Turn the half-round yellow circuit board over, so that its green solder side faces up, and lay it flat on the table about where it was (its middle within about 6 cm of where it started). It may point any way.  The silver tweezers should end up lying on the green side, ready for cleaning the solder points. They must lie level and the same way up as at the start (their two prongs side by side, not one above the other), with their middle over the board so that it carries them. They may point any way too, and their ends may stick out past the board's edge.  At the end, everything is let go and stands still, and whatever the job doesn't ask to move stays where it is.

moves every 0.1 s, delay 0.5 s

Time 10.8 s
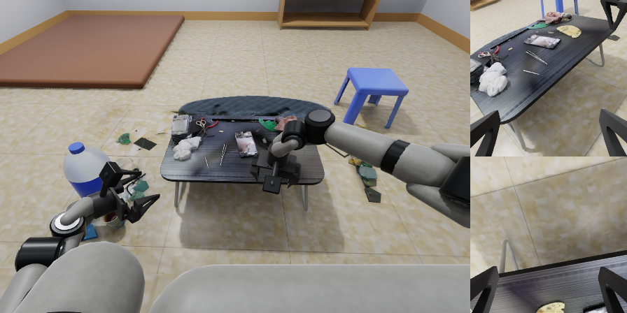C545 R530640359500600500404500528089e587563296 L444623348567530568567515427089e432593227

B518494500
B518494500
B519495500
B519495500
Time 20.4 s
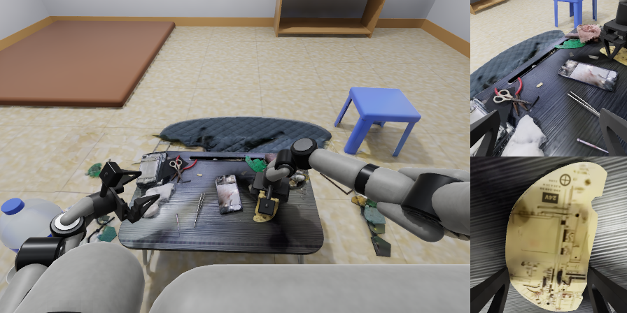C545 R526662359500600500403500526068e575572299 L441623348566530569568515428089e431593227

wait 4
R501491499499501501490 L506498500500503499500
R501482499498501502490 L512497500501505498500
R502477499496504507490 L522497499502507497500
R504478500493507511490 L527494500502508497500
R506477502492509512490 L529493499502509497500
R505478500492509512490 L530491500503510498500
R504480498491508512490 L529492500503510498500
R505481498491507512490 L529492500503510497500
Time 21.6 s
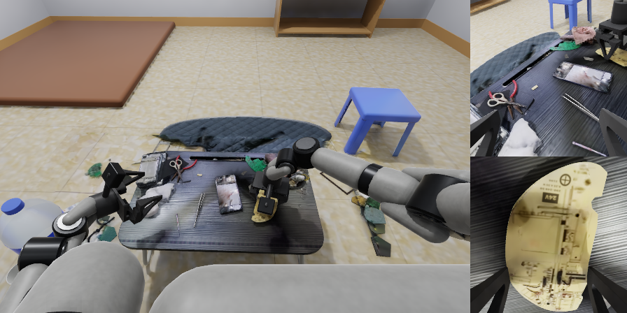C545 R524659357495600497404496528068e577572298 L444623347569528566565514426089e431593227

R503481498492507513490 L529492499503509497500
R505483497491508512490 L528493499503509498500
R505483498491509512490 L528494499503510498500
R504485495491508513490 L528493500503510498500
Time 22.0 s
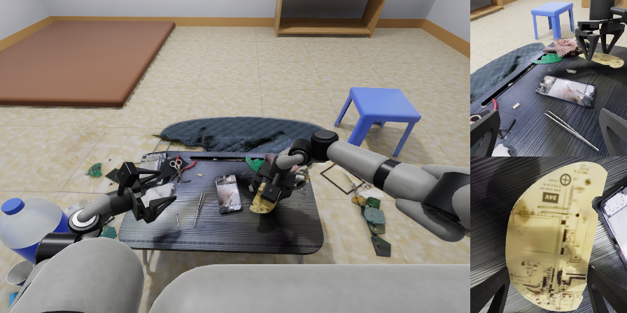C545 R524651357475596488411482541068e582570297 L455622347578524558557512419089e431593230

R504485495491507513490 L525494501502509498500
R505486495491508512490 L525496501502509497500
R503486495492508513490 L525496500503509497500
R504487495492508513490 L524495500503508497500
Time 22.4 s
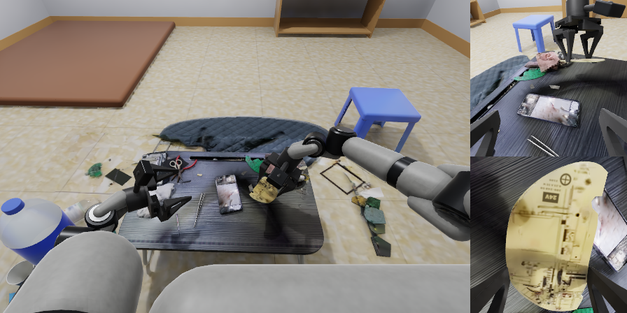C545 R523642357455587481421471554068e585569296 L467620346586518548546513412089e431594233

R503486496492508513490 L524495501503509498500
R503486495491507513490 L525496501503509498500
R503487494491507513490 L524495501503509497500
R502487494492508514490 L523495500502509497500
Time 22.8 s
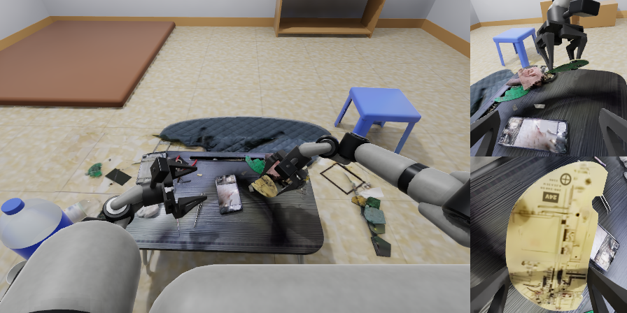C545 R523637356439576478433465565068e588570294 L477618346591514538536513408089e431595238

R503489493492508513490 L523496501502509497500
R503489494492508513490 L523496501503509497500
R502488495492509514490 L523496501503509498500
R501489495492509514490 L523496501503509498500
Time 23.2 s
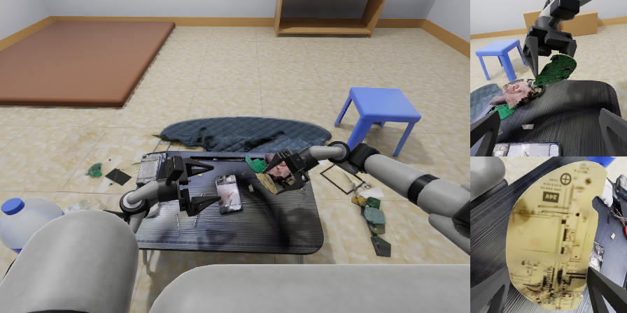C545 R523631354421557478451462578068e591572290 L488617345596509525524515404089e433596244

R502491494492509514490 L523496501503509497500
R501491493491509514490 L523497501503508497500
R501493494493507512490 L521497501502505498500
R501494495495505509490 L518497501
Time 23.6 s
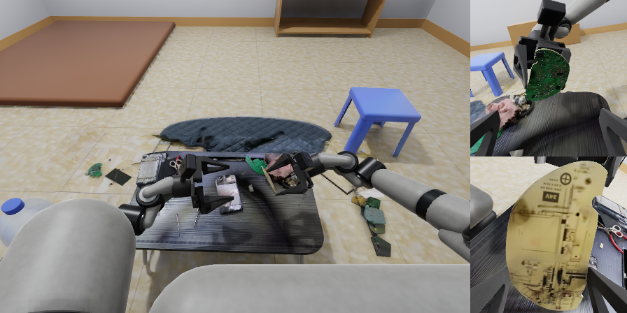C545 R523627351409538482468464587068e594575286 L497616345599504513512516402089e436598250

R500495496496504507490 L515498501
R500494497497503506490 L512498501
R500496498498502504490 L508497502e499498503
R500497497498502503490 L508498502
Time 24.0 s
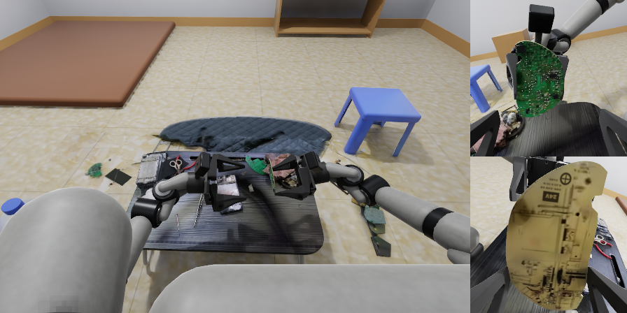C545 R523623349402517491486470594068e596578280 L506616345600500502502519402089e440599256

R500496497498502504490 L508498501
R501496497498502504490 L507499501
R500497497498502504490 L508499501
R500496498498502503490 L508498501
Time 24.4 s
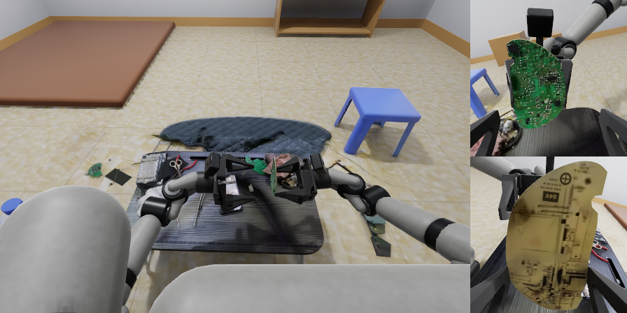C545 R524622348400508496494475597068e596580277 L511616344600499500500520402089e442600257

R500497498 L505498502
R500497499 L503498502
R500497500 L502498502
R500497500 L502498501
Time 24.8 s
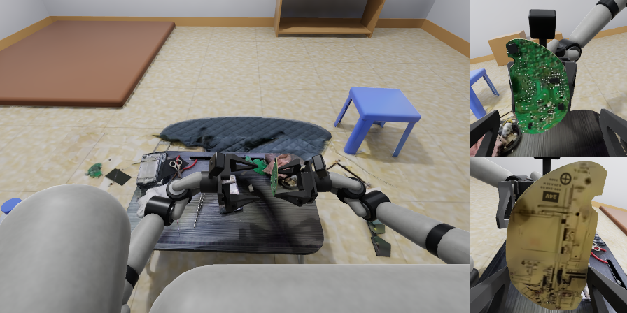C545 R524622347400503499498477597068e597581276 L514616344600500500500520402089e442600258

R500498500 L502498501
L502498501
L501498501
hold
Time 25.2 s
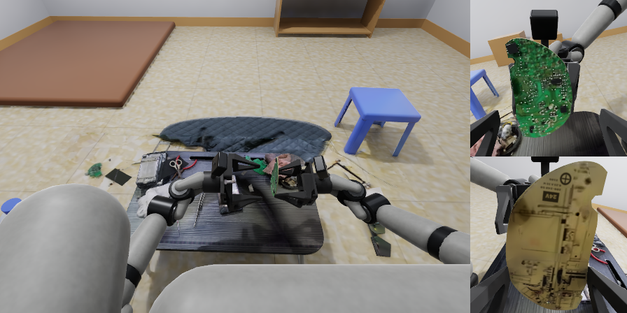C545 R524621347400501500500479598068e597581275 L515616344600499500500520402089e443600258

hold
hold
hold
L505498501
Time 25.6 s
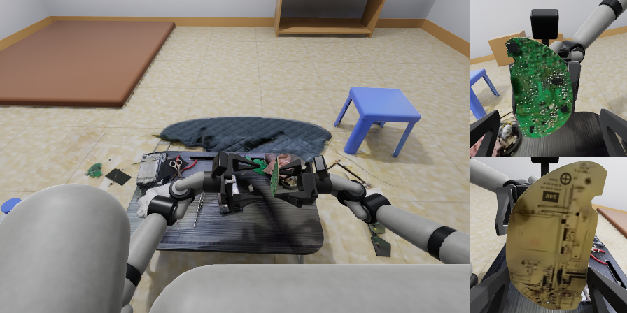C545 R524621347400501500500479598068e597581275 L515616345600500500500520402089e443600259

L509496502
L513494502
L512495502
L510496501
L508497501
L505498501
L506499500
L506499500
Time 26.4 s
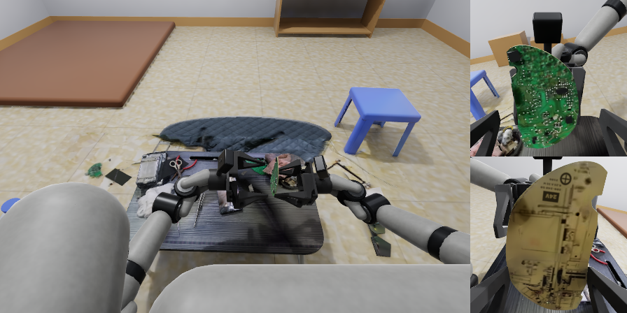C545 R524621347400501500500479598068e597581275 L519614345600500500500520402089e444600259

L507499500
L506499501
L504499501500500500468
L501500500500500500468
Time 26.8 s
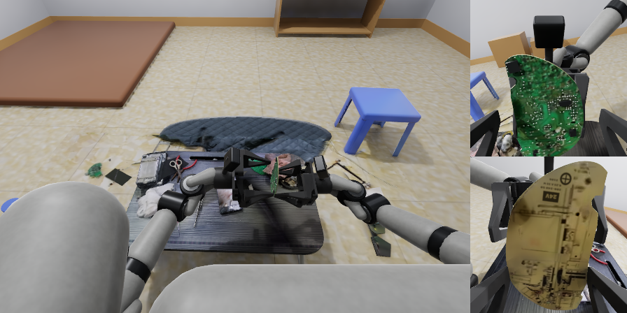C545 R524621347400501500500479598068e597581275 L522613346600500500500520402089e445600260

L499501500500500500481
L499501500500500500492
L499501500500500500492
L499501500500500500491
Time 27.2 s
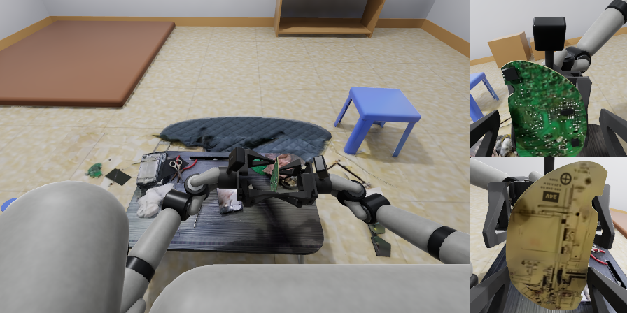C545 R524621347400501500500479598068e597581275 L525613346600499500500520402083e446601261

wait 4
R500499500500500500514
R500500500500500500513
R500500500500499500509
hold
hold
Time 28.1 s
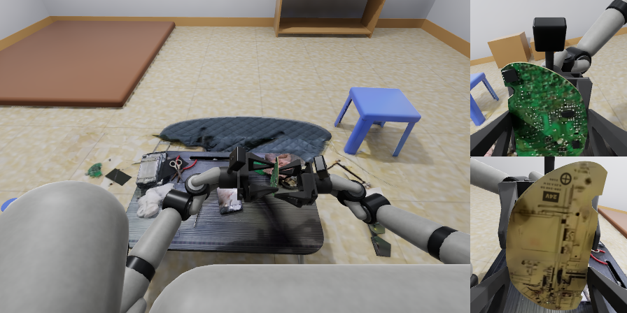C545 R524621347400501500500479598068e597581275 L525613346600499500500520402066e446601261

hold
R506499500 L493501500501501502490
R513499500 L485502501501501503490
R522500500 L485504501504504509490
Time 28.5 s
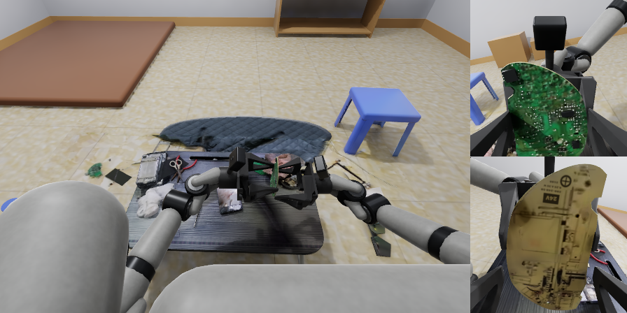C545 R524621347400501500500479598079e597581275 L525613346600500500500520402066e446601261

R531501502 L490505501507507514490
R533501502501502499500 L495505501509508516490
R530502500500503499500 L496505501509508516490
R527502499499505498500 L499508499508509516490
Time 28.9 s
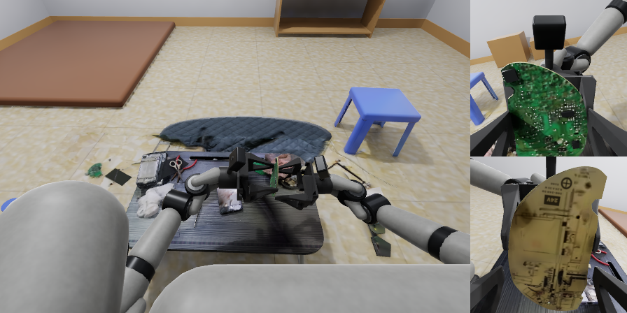C545 R524621346400500499499479598079e598581275 L524613346600501499499520402066e446600261

R526502500498508497500 L500508500508509516490
R526500502498510496500 L500508501508508516490
R524499502499510497500 L501510501508508516490
R523501501498510497500 L502511501507508516490
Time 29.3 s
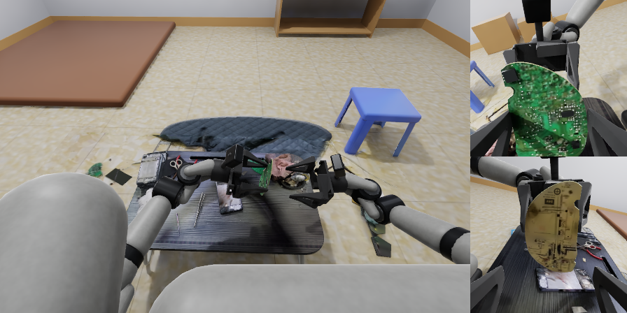C545 R534620347400500500500479598079e600579274 L520616347598519493488527405066e442597265

R522503499497510497500 L503511502507508516490
R522502499497510496500 L502513503507508516490e497484519
R523501500498510496500 L504513503507508516490e499484519
R522502500498510497500 L503513504508507516490
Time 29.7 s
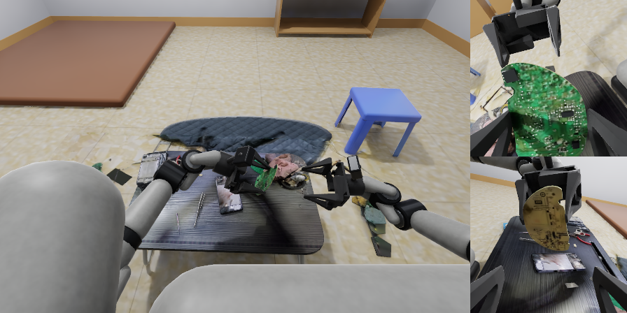C545 R545620348401504510509480598079e605575270 L520619347590541485470534411066e439592271

R522503500497510497500 L503514505508507516490
R521502499497510497500 L507515503508508515490
R521501500498510497500 L507515503507508515490
R521501500498510496500 L506515504507507515490e507486518
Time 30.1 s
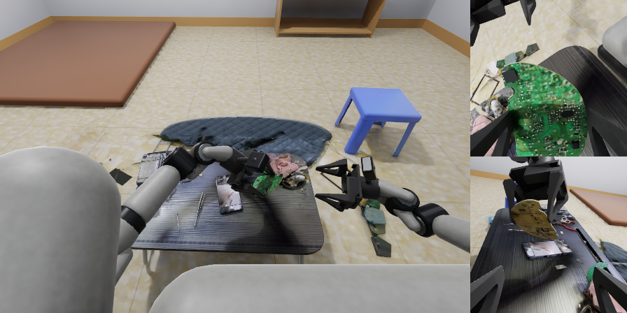C545 R553620348403508523522482596079e610569266 L522625347576561480452533419066e439588278

R521502500497510497500 L506515504508507516490e508485518
R521502500497510497500 L505515506509507515490
R521502500497510496500 L506515506508507515490
R520502499497510496500 L507518503508507515490
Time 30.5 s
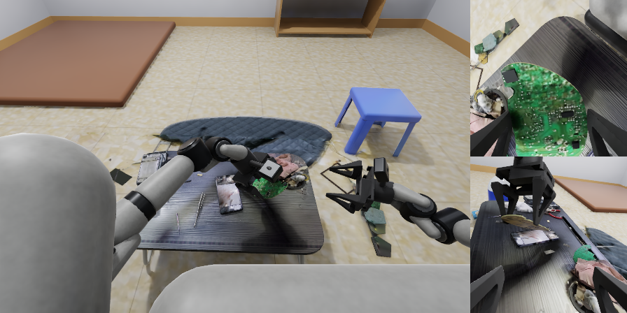C545 R561620348407513536534483593079e614564264 L524631348559579481437530429066e441584284

R521501501498510497500e506488493 L507518502508507515490
R521502501498510497500e505489493 L506518503507507515490e518488515
R520502500497510496500 L505519504507507516490e519487516
R520500501497510496500 L504518507508507514490
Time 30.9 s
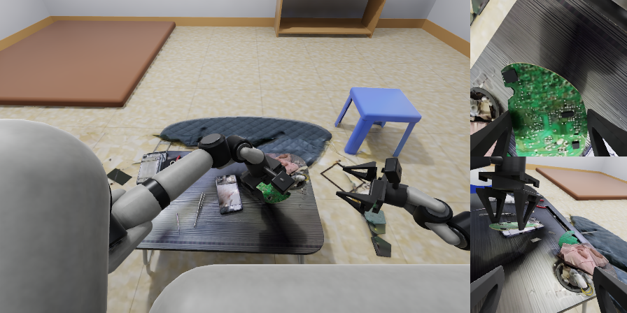C545 R569620349414517547545484588079e617558261 L525639350537591485424521439066e446580290

R517500500498508497500 L506516506507506510490
R513501500499506498500 L505513502505504507490
R509501500499505499500 L504511500503502503490
R506501500499503499500 L503510501
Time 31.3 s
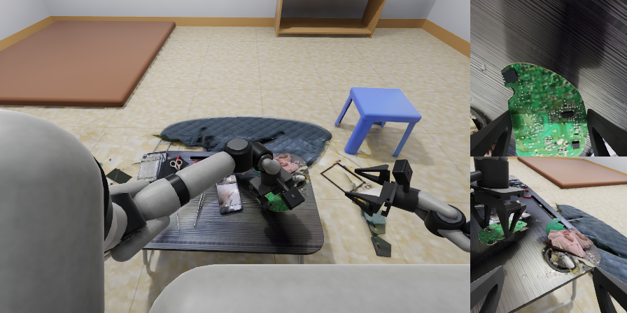C545 R576621349421522558556485582079e619553259 L527648349514599491414508450066e452578295

R504501500499502499500 L501511501e506497503
R504500501 L501509500e505496503
R504500500499503499500 L501507499
R504501500499503499500 L503505502
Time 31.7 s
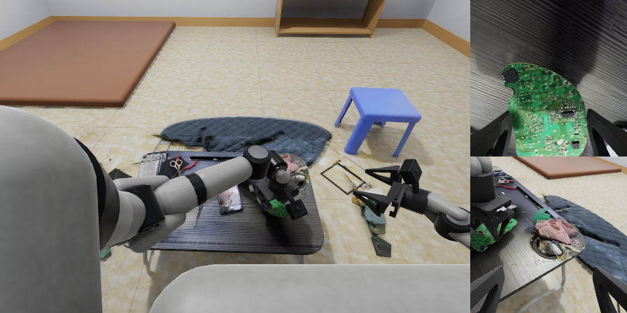C545 R582621349428526564563485576079e620549259 L529654351500600498410499456066e459577298

R504501500 L502506502
R504501500 L502506500
R504500501 L502503500
R503500501
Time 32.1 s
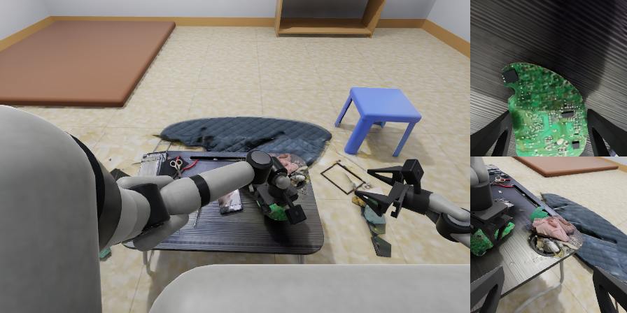C545 R583621349429527565564485575079e620548259 L528659350499600499410499457066e461577298

R502500500
R502500500
R503500500
R502500500
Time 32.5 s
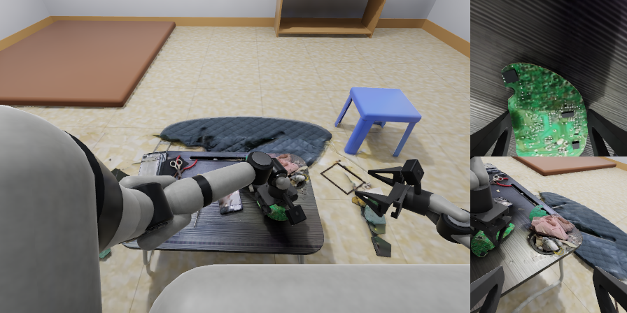C545 R583621349430528566565485575079e620548258 L529660351499600499410499456066e462577298

hold
L501501501
L501503501
L501504501
L500504501
L500504500
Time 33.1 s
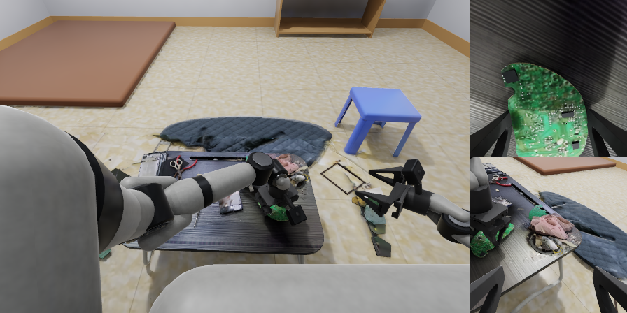C545 R584621349431528566565485574079e620547258 L529660351500600499410499456066e462577298

L500505500
L500500500
L500500500
hold
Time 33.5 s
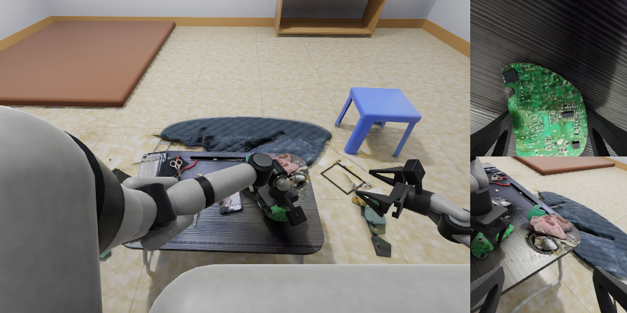C545 R584621349431528567565485574079e620547258 L529662351500600500410499457066e463577298

hold
L499500499500500500520
L499500500500500500520
L500500500500500500514
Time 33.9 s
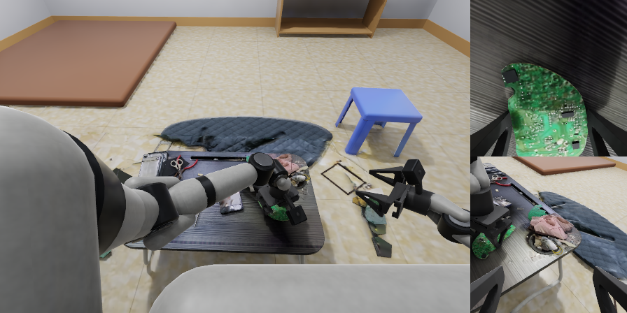C545 R584621349431528567565485574079e620547258 L530662352500600500410500457066e464577299

hold
hold
hold
hold
